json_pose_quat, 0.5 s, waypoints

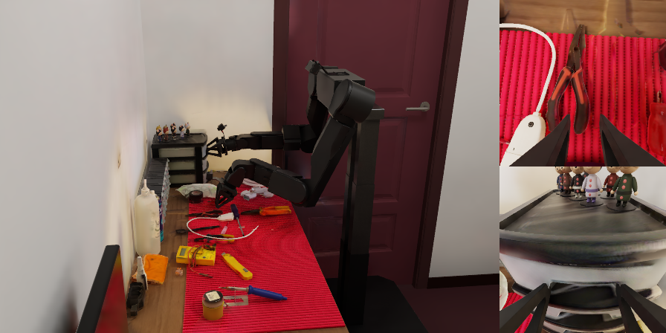R 492 -401 151, 98 0 -20, 0 -100 0, 68. L 460 -12 49, 52 1 -86, 5 -100 2, 30. Camera 514 1786 862, -9 -93 -34, -99 10 0
{"right": {"position": [0.492, -0.401, 0.151], "rotation": [0.002, -0.776, 0.001, -0.631], "gripper": 0.068}, "left": {"position": [0.460, -0.012, 0.049], "rotation": [0.003, 0.963, 0.026, 0.267], "gripper": 0.030}}

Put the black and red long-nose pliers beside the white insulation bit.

{"right": {"position": [0.493, -0.402, 0.151], "gripper": 0.100}, "left": {"position": [0.464, -0.012, 0.051], "rotation": [-0.001, 0.963, 0.023, 0.269], "gripper": 0.032}}
